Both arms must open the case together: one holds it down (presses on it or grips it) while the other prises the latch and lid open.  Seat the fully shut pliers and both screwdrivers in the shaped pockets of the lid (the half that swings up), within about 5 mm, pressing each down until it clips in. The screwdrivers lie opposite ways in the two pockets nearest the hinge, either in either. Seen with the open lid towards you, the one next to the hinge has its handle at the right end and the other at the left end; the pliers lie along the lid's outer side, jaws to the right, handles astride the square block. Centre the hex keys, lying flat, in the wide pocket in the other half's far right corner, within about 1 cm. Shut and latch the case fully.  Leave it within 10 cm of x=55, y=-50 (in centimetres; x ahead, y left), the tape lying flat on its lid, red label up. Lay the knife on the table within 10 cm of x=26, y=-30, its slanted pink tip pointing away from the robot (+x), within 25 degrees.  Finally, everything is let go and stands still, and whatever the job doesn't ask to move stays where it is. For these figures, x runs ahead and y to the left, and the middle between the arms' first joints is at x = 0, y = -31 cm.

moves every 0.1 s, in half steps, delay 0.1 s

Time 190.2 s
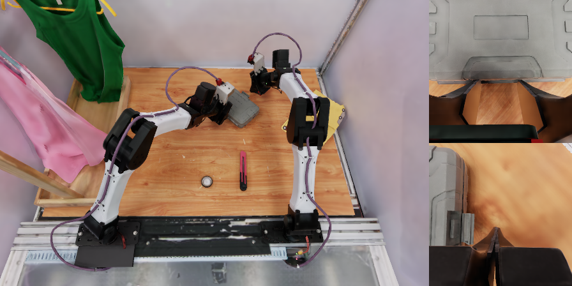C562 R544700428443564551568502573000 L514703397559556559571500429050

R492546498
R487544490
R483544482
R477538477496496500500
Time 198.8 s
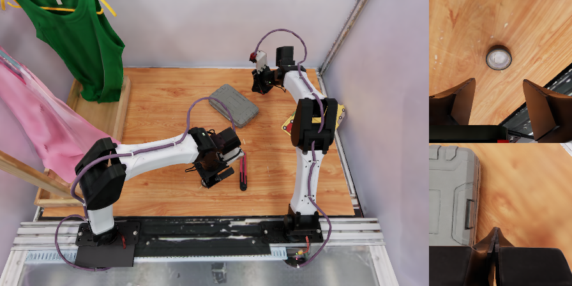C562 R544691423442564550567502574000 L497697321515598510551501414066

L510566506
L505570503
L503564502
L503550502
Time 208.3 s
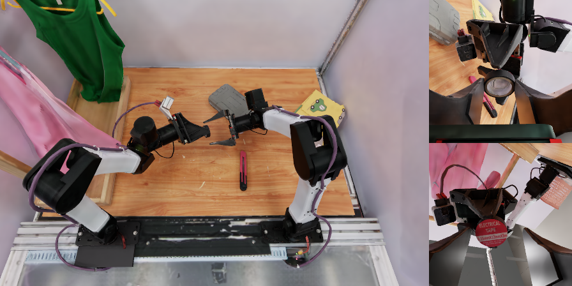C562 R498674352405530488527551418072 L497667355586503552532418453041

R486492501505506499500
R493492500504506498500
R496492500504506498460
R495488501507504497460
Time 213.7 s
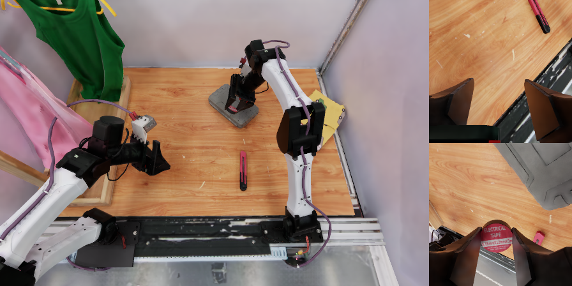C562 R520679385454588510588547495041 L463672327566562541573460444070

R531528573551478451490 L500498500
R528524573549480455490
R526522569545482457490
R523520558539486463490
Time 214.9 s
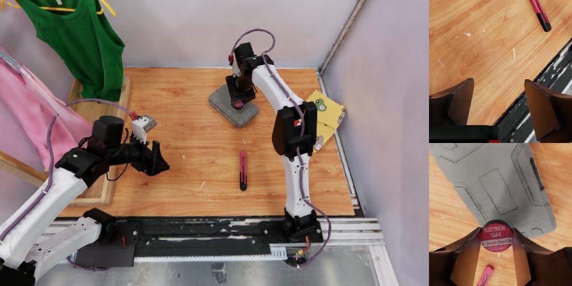C562 R527688400482592536596508528041 L462672327566563541573461443070

R502472527521500489490
R501472522519502493490
R500472519516502493490
R500474516516502493490
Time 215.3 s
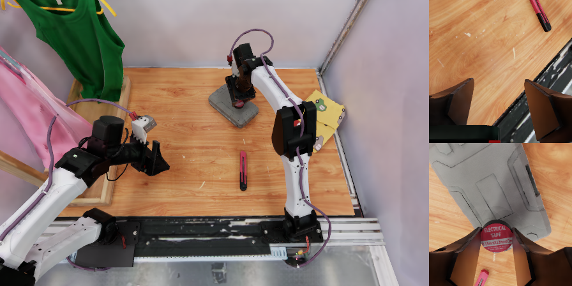C562 R528689401484591538595504530041 L462672327566563541573461443070

R501472514514502492490
R499474513513502494490
R501476510511502497490
R502484508507502500490
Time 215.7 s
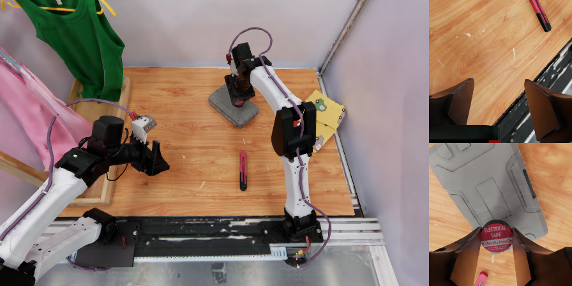C562 R527687402486590542595501530041 L462672327566563541573461443070

R504492505
R503504499
R501510498
R502510497
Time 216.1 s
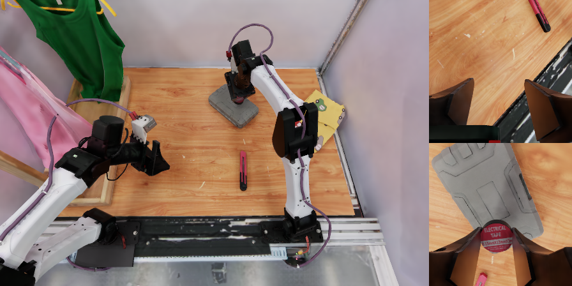C562 R527684404486588545595499530041 L462672327566563541572461443070

R501508498
R501508498
R501508498
R501508498
R501508498
R499508497
R499508497
R499508497
R501508498
R501508498
R501506498
R499506497
R501522498
R502536501
R503534502
R499530509
R498524515
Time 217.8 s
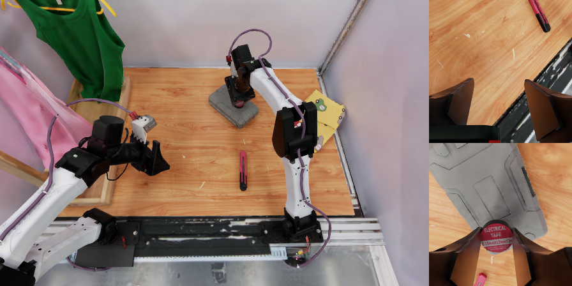C562 R528688402488590543595499530041 L462672327566563541572461443070

R498528515
R499524513
R498520515
R498518515
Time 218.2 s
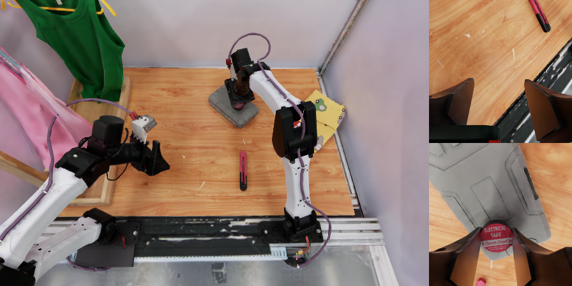C562 R528692402487590543595499530041 L462672327566563541572461443070

R499518513
R498522511
R500522512
R498520511
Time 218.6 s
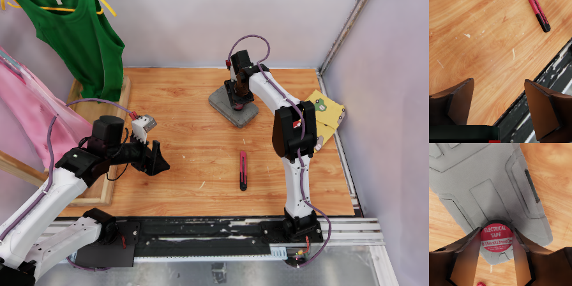C562 R528693402487589543595499530041 L462672327566563541572461443070

R500516512
R498512511
R499514509503500499522
R500512507501500498522
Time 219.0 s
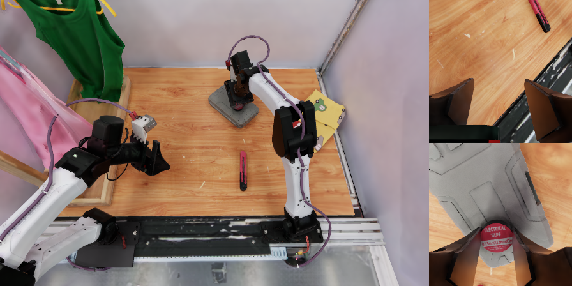C562 R528694403487589544595499530042 L462672327566563541572461443070

R500514507501500498519
R502514504
R502514501
R502512501
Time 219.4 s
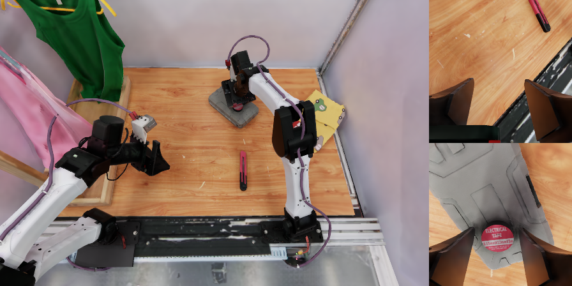C562 R527694403486588545595500530061 L462672327566563541572461443070

R502512501
R503512499
R501512498
R501512498
R502512497
R502512497
R502512497
R502512497
R502512497
R502490497
R502468497
R507442476
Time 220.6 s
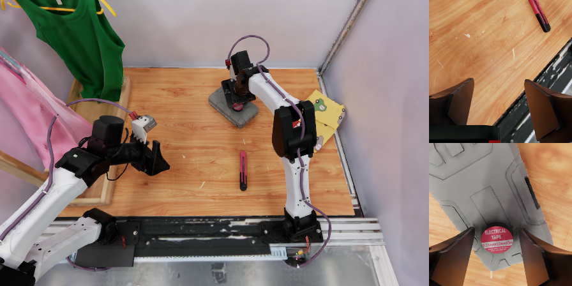C562 R527694404486588546595499530061 L462672327566563541572461443070

R515418455
R519406430497502501487
R523394409497504501487
R516392423503504502490
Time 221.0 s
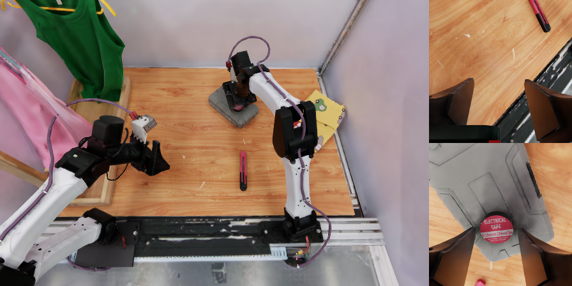C562 R529693399488591541595499530054 L462672327566563541572461443070

R510412426505510503500
R506442421501516503500
R501468417495518501500
R495474415496518502500
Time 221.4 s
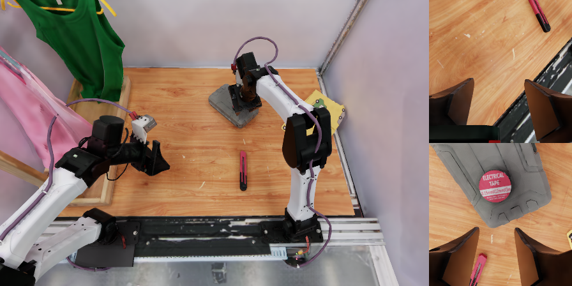C562 R532687389490591539596499528049 L462672327566563541572461443070

R493470416499520502500
R496468422501520503500
R494464426504520505500
R494468426504522505500
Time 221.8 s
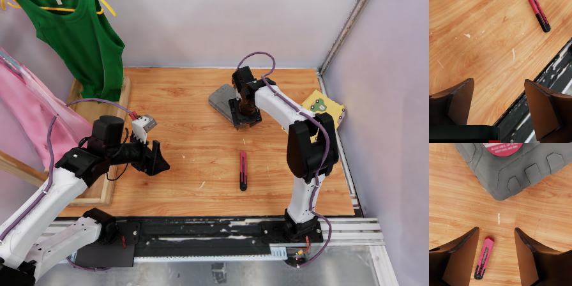C562 R533691375495595531598498522049 L462672327566563541572461443070

R496472430502520504500
R495474427502522504500
R494478426502522504500
R496480430501522503500
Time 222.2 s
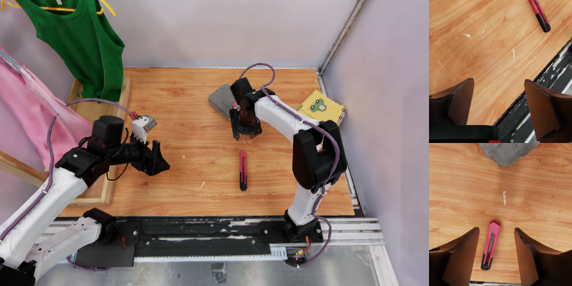C562 R533693364497596528599498515049 L462672327566563541572461443070

R495480427501522503500
R494480433501522503500
R498484431501522503500
R497478451503516502500
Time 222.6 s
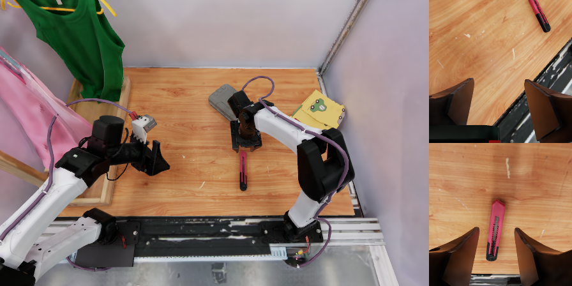C562 R533696350501597523600498507049 L462672327566563541572461443070

R499476460503516502500
R499476467503514502500
R500478462503514502500
R500478465503512502500
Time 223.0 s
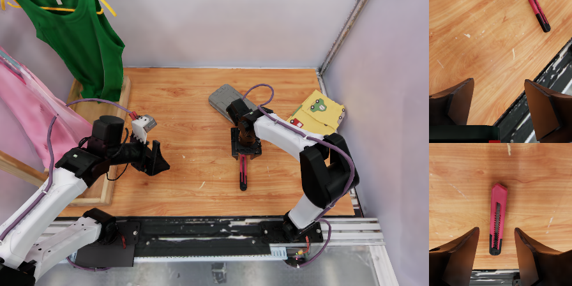C562 R533698344502598521600497502049 L462672327566563541572461443070

R499476471503510502500
R499472483506508501500
R499474483506508501500
R501474479504508500500
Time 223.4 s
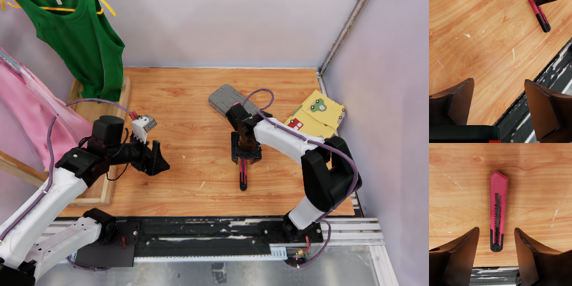C562 R533699340503598519600497499049 L462672327566563541572461443070

R502476478503508502500
R502476478503508502500
R501474482504506500500
R499472486506506501500
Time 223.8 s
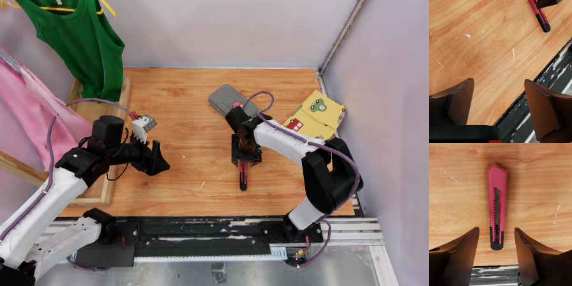C562 R533700338504598518600497497049 L462672327566563541572461443070

R499470490506504501500
R502470492506504501500
R503472495506504501500
R503472495506504501500
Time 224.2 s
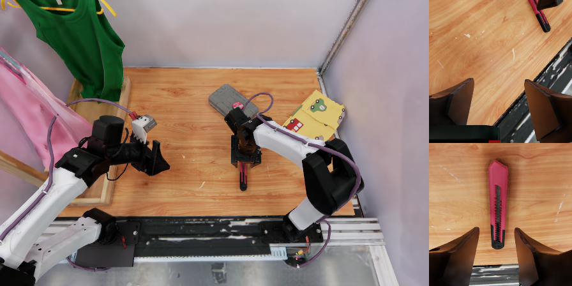C562 R532699337504598519600497496049 L462672327566563541572461443070

R503476495
R502484492
R504496493
R502502497
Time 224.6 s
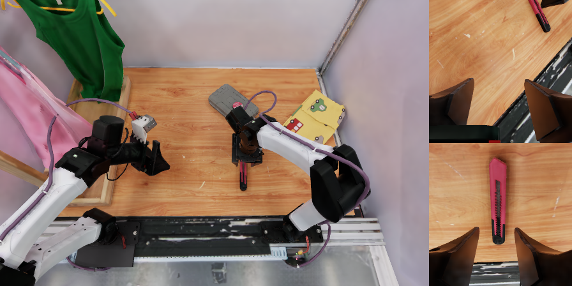C562 R533696337503598522600498495049 L462672327566563541572461443070

hold
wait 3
R501520503
R500538504
R501554505
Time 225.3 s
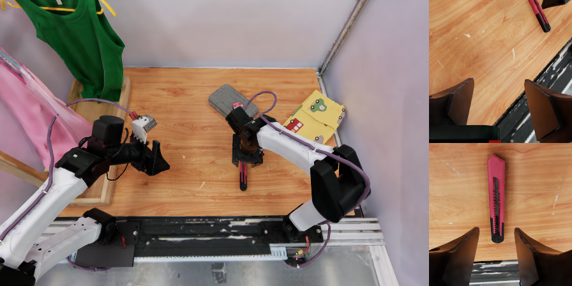C562 R533696336503598521600498495049 L462672327566563541572461443070

R499560509
R497556512
R495548516
R492538516
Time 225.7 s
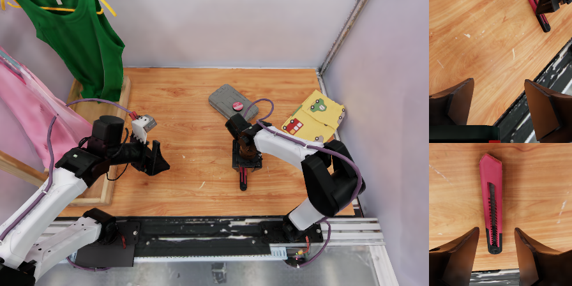C562 R534704335505598519600496495049 L462672327566563541572461443070

R493530515
R493526515
R497524512
R498520511
